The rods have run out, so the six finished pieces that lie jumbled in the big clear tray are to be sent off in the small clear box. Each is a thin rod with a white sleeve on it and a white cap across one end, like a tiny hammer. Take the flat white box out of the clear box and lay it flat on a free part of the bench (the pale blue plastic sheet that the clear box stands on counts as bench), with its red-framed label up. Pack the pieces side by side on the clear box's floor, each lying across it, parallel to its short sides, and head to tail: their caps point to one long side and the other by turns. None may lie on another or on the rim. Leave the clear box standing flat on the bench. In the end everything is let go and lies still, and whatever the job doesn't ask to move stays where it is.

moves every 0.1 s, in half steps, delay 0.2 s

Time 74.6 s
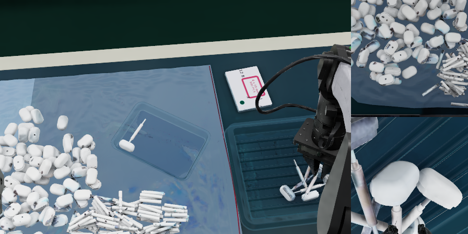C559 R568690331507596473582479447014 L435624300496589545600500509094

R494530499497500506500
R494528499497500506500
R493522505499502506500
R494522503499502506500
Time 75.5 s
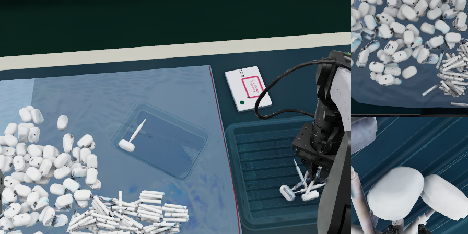C559 R567694330506596472583480447014 L435624300496589545600500509094

hold
hold
hold
R500498500500498500495
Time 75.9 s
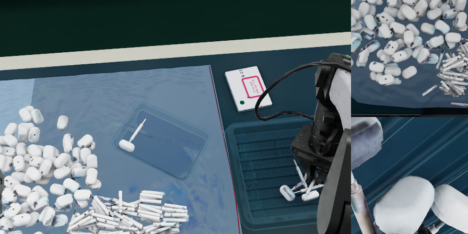C559 R567695330504596471582480447014 L435624300496589545600500509094

R500498500500498500495
R500498500500500500495
R500498500500500500495
R500498500500500500495
hold
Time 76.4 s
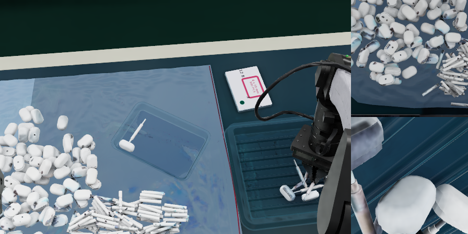C559 R567695330504596471583481447005 L435624300496589545600500509094

hold
hold
R500498500500500500505
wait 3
R500476500
R500454500
R483420506504500500500
R465392510508502499500
R438404514512504499500
R418422517516506500500
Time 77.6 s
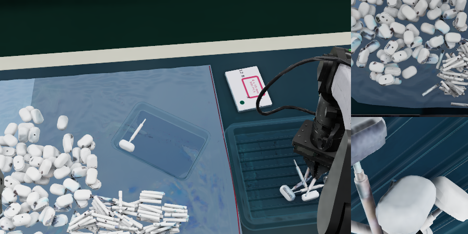C559 R567691331504596472583481447005 L435624300496589545600500509094

R401438524520506500500
R419452522518508500500
R423460524518510498500
R423466528522512498500
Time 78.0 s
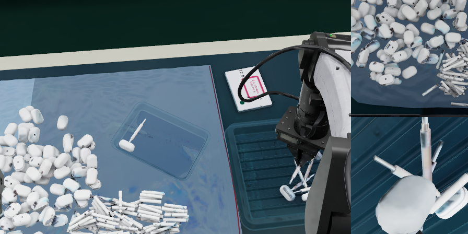C559 R556685334504597477583484447005 L435624300496589545600500509094

R414466535526512497500
R426466534526510497500
R424468534526510499500
R424470536526512499500
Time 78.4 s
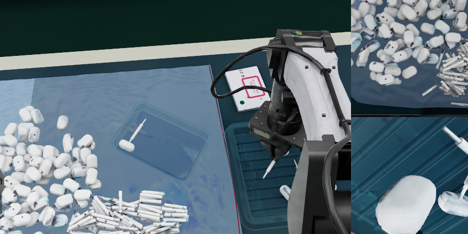C559 R545684337504598481582485444005 L435624300496589545600500509094

R413470541528512499500
R426470536526510501500
R423468540528510501500
R421468546530512501500
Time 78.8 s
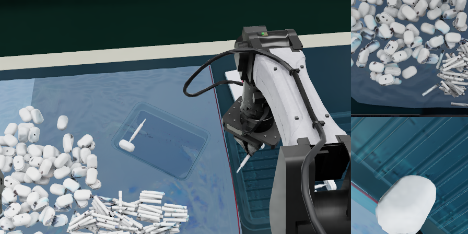C559 R533684340505599486581488442005 L435624300496589545600500509094

R410468553532510499500
R423470548530508499500
R423478546528508499500
R425486544524510499500
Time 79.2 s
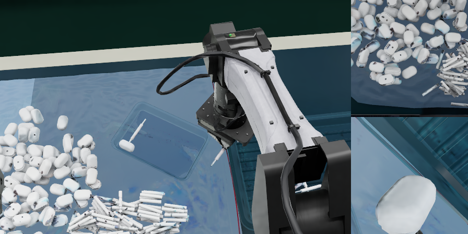C559 R522683343504600494580493440005 L435624300496589545600500509094

R416488551526510497500
R431492545523508496500
R431496541523508494500
R437496540523510494500
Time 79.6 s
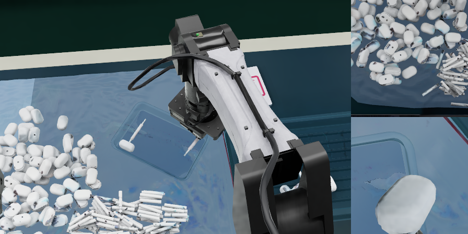C559 R510681347503600502579499439005 L435624300496589545600500509094

R439494546525510495500
R439492542523508494500
R452492537521508496500
R462492532519508496500
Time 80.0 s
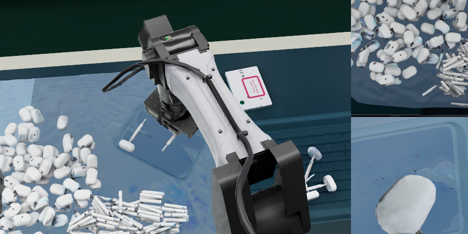C559 R500682350504600508578502437005 L435624300496589545600500509094

R471492527515508496500
R473492527515506496500
R471492523513504495500
R474494515511504493500
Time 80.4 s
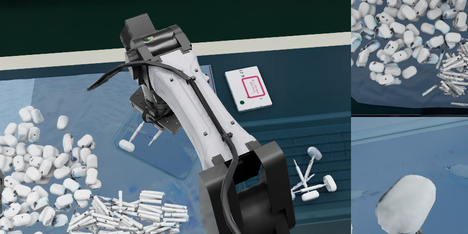C559 R495682353504599512577505436005 L435624300496589545600500509094

R476494514511504493500
R479494510509504493500
R483494506507504493500
R489494507507504495500
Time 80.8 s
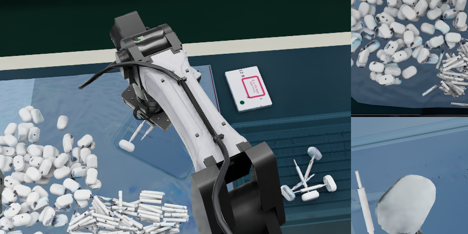C559 R491682356504599515577507436005 L435624300496589545600500509094

R494494503507504495500
R496494504507504495500
R496494504505502494500
R496494504505502494500
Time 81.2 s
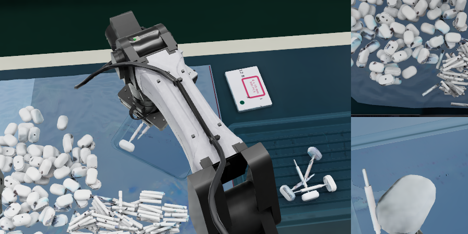C559 R490682356504599516576507436005 L435624300496589545600500509094

R496494504505502494500
R496498502
hold
hold
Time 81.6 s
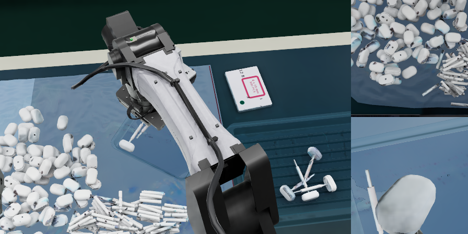C559 R489681356506598518576507436005 L435624300496589545600500509094

hold
hold
hold
hold
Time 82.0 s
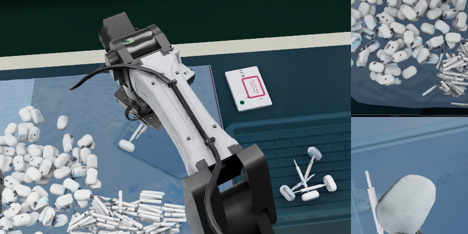C559 R489681356507598518576506435005 L435624300496589545600500509094

R501516514500500502508
R499534526
R499552524498500504500
R501560514
R501552512498498504500
R501544512
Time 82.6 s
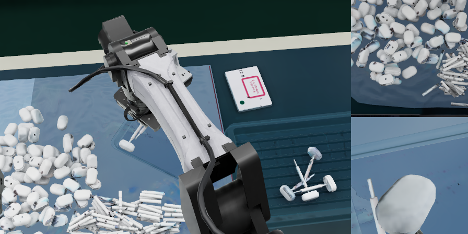C559 R488686358508598517576505435005 L435624300496589545600500509094

R501540512499498506500
R503540506498498504500
R506538505
R506536505
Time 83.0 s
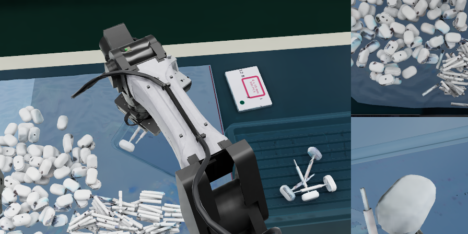C559 R488691358508598516576504435005 L435624300496589545600500509094

R508536503496498504500
R508532505
R510532503496498504500
R508530503496498504500
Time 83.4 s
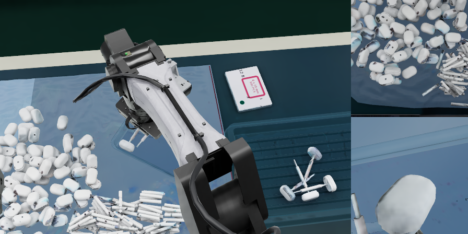C559 R489693358509598515576503435005 L435624300496589545600500509094

R508526503
R506522503
R506518503
R506518503
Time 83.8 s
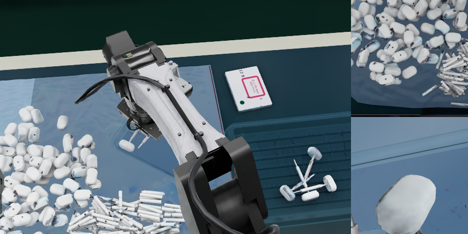C559 R489695358509599514576502435005 L435624300496589545600500509094

R504518502
R504514502
R500508502
R498506500
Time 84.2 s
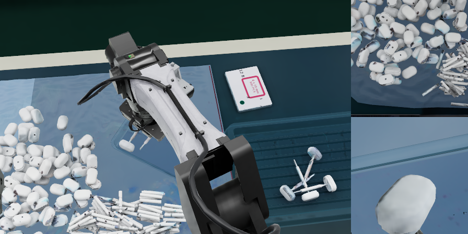C559 R490697358509599514576502435005 L435624300496589545600500509094

hold
hold
hold
R498500498500500500523
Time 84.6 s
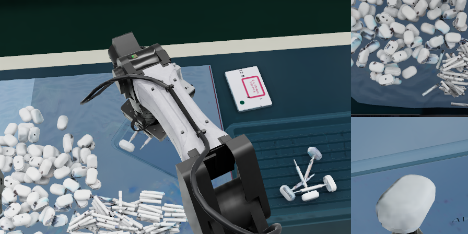C559 R490697358508599513576503435005 L435624300496589545600500509094

R498500498500500500523
R498496500500500500513
R498492502
R496492502
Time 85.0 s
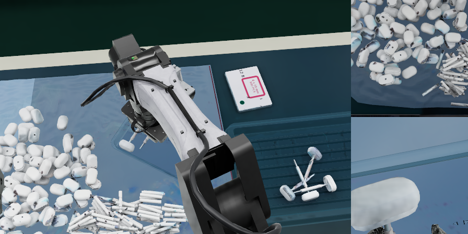C559 R490698358508599513576502435027 L435624300496589545600500509094

R498492504
R498492502
R498492504
R498492502
R498494502
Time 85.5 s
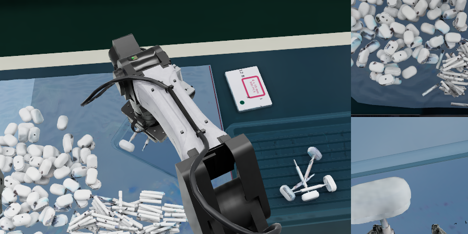C559 R490698358508599513576503435027 L435624300496589545600500509094

hold
R503504494
R503506492
R503506494
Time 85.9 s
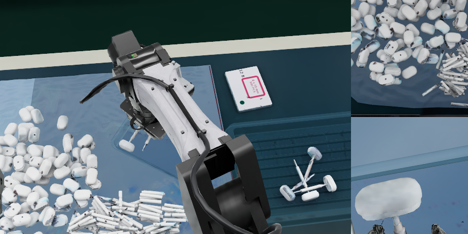C559 R490697359507599515576504435027 L435624300496589545600500509094

R503506494
R502506496
R502504498
R500504498
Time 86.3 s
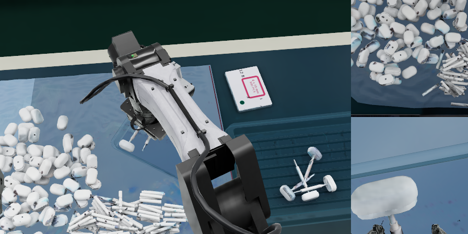C559 R490697359507599514576504435027 L435624300496589545600500509094

hold
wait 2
R502474500
R502450498
R519414494500506502500
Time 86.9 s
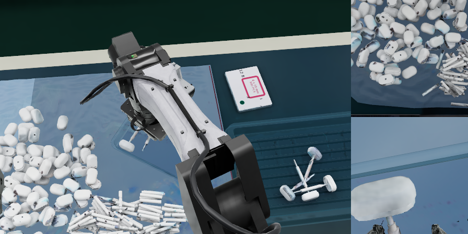C559 R490697359507599513576503435027 L435624300496589545600500509094

R538388486502512504500
R567408473494518501500
R588416471492522503500
R596422470494524503500
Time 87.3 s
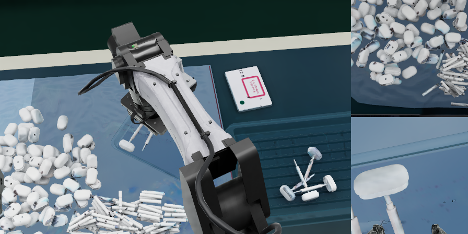C559 R492691357508599511575501434027 L435624300496589545600500509094

R573436472496518504500
R568448469496516504500
R566454469498516504500
R576456464495518506500
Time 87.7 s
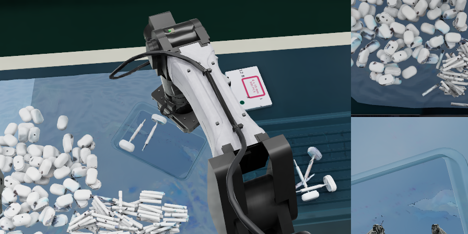C559 R506685354510599503568496427027 L435624300496589545600500509094

R565452477501516506500
R568450483503516506500
R569454477503516506500
R575456472501516506500
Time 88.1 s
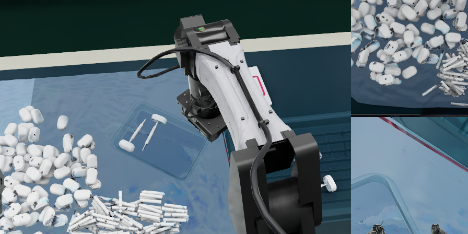C559 R517685349510599496561491421027 L435624300496589545600500509094

R563458478504512504500
R564456483506512505500
R567458477503510506500
R575460472501512506500
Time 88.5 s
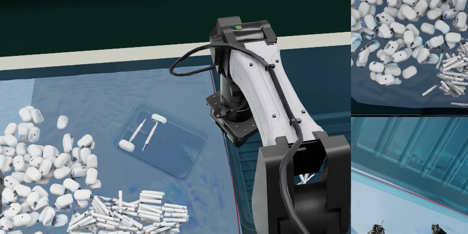C559 R529683345508599491553488416027 L435624300496589545600500509094

R565460479503510506500
R565460475502510504500
R564460469499510506500
R573460459497512506500
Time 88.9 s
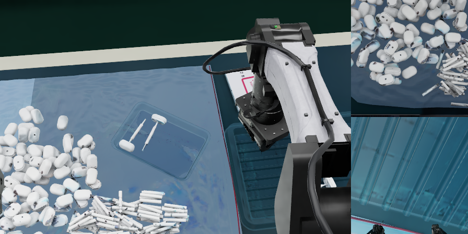C559 R541683343505599488546487412027 L435624300496589545600500509094

R562460462497510506500
R566460461497510506500
R558460464497508506500
R554460463497506506500
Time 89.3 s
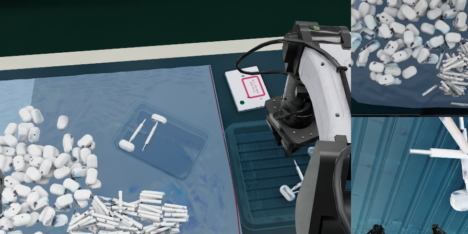C559 R553682340503599485540485409027 L435624300496589545600500509094

R550460467500506504500
R537460474502504504500
R526460479502502502500
R522460480502502502500
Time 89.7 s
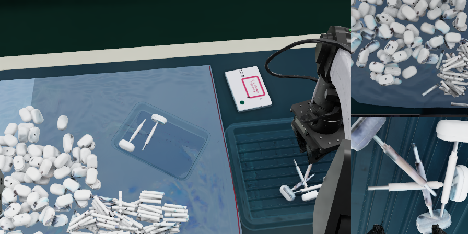C559 R562682336500598481535482408027 L435624300496589545600500509094

R520462484
R522462486
R521462488506502501500
R519462490
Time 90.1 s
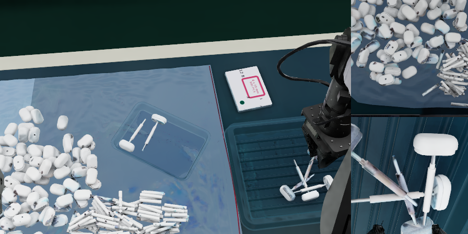C559 R566682334498598479533481408027 L435624300496589545600500509094

R519462490506502501500
R515462492
R511462493
R505462494
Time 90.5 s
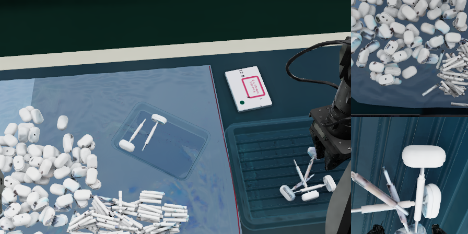C559 R568681333498598479532481407027 L435624300496589545600500509094

R502462496
R502462496
R502464498506500501500
R502468500
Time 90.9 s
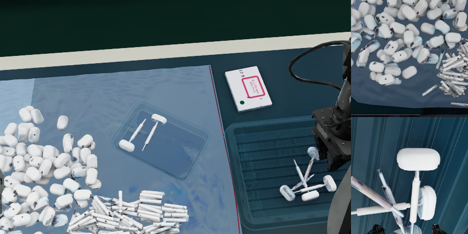C559 R569681332497598478532480407027 L435624300496589545600500509094

R500482500
R498496498
R498504498
R500506498
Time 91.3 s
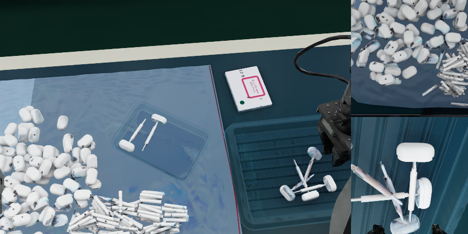C559 R570676332497598482532483407027 L435624300496589545600500509094

R500506500
R500506500
R500506500
R500506500
R500506500
R500506500
R500506500
R504528500502502500495
R506548503504504502495
R506570499506506505495
R508568503510506503500
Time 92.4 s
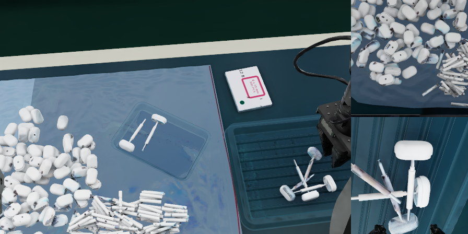C559 R569678331496598480532482407024 L435624300496589545600500509094

R505562509512506503500
R506544515514504501500
R504534517514502499500
R503528512510502497500
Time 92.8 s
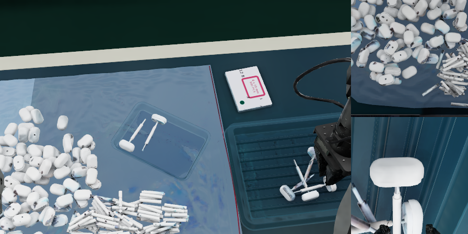C559 R570688327492597477529480406021 L435624300496589545600500509094

R501526510508500497500
R501520510508500497500
R501518508508500499500
R499516506506500499500
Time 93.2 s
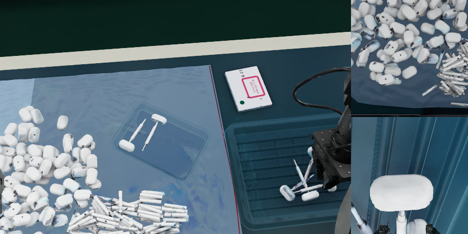C559 R570693327492597479529482406021 L435624300496589545600500509094

R498514504
R498514500504500498500
R498512502
R499506506
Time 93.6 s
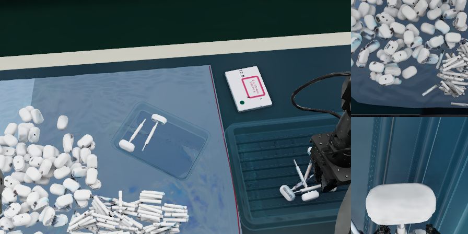C559 R569696326492597479529482406021 L435624300496589545600500509094

R501502508
R501502508
R499502508
R499498508
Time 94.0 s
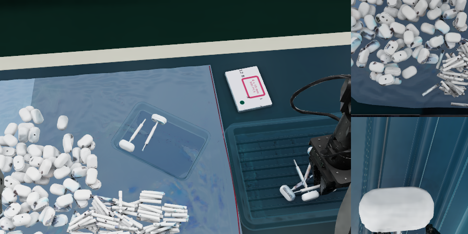C559 R569697326492597478529482406021 L435624300496589545600500509094

R499496506
R499496506
R500496502
hold
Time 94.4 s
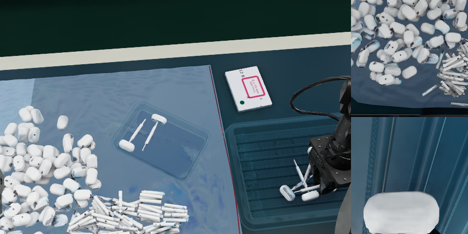C559 R570697327492598480529483406021 L435624300496589545600500509094

hold
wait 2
R498500500498500500495
R498500500498500500495
R500500500498500500491
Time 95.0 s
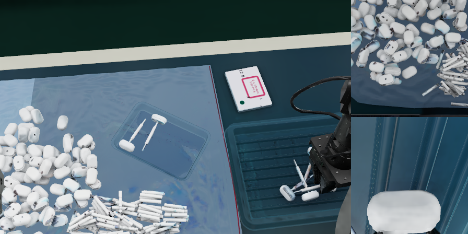C559 R570697327492598481529484406020 L435624300496589545600500509094

R502500498498502500492
R500500498498502500493
R500500500498500500495
R498500500498500502495
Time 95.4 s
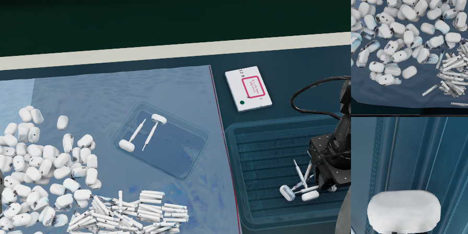C559 R570697327492598481529484406008 L435624300496589545600500509094

hold
hold
hold
R500500500498500500505
hold
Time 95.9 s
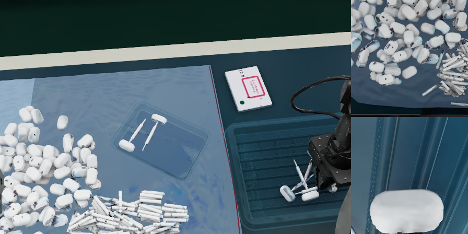C559 R570696327492598481529484406005 L435624300496589545600500509094

R500504496
R500504496
R500504498
R498504498
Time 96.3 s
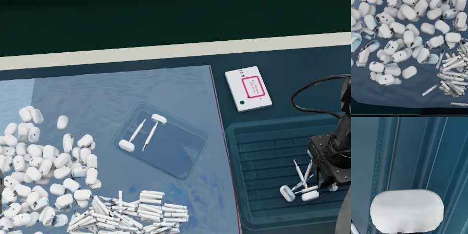C559 R570696327492598481529484406005 L435624300496589545600500509094

R500504498
R500504500
R500504500
R500504500
R500504500
R500504500
R500504500
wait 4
R500480500
R500458500
R487428505502496500500
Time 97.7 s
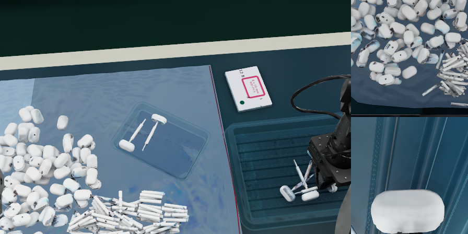C559 R570696327492598480529483406005 L435624300496589545600500509094

R473404505504490498500
R447416510506482497500
R422430516510474497500
R409444523513472495500
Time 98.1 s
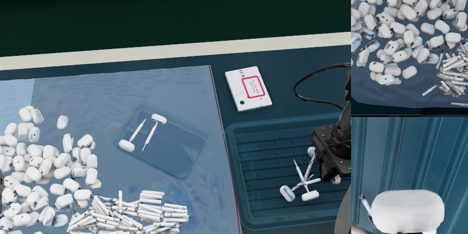C559 R569689329492598481530484406005 L435624300496589545600500509094

R412454529515472496500
R418462534517474496500
R422464536519474496500
R449468527517484496500
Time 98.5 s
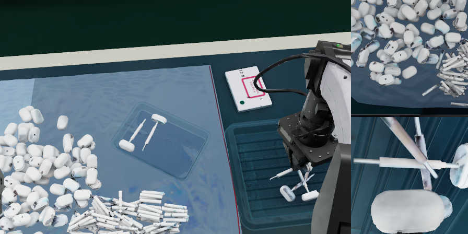C559 R554685333496598481544485412005 L435624300496589545600500509094

R448472531519482496500
R442474536521480496500
R429474547523476496500
R443476542523480496500
